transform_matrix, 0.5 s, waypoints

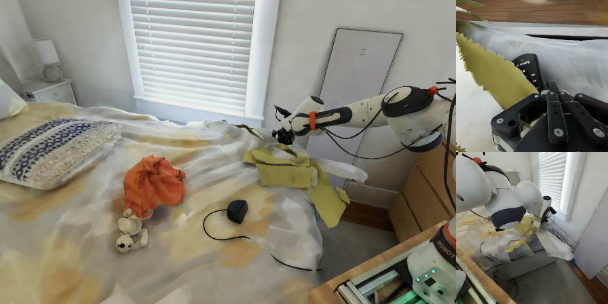R 829 -59 20, 40 24 -89, -47 -77 -42, 0. Camera -68 646 712, 75 -35 -56, -40 -91 4
matrix: 0.787 -0.472 0.397 0.829 -0.586 -0.773 0.242 -0.059 0.192 -0.423 -0.886 0.020; gripper: 0.000

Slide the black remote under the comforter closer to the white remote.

matrix: 0.801 -0.469 0.371 0.823 -0.574 -0.779 0.252 -0.049 0.171 -0.415 -0.894 0.018
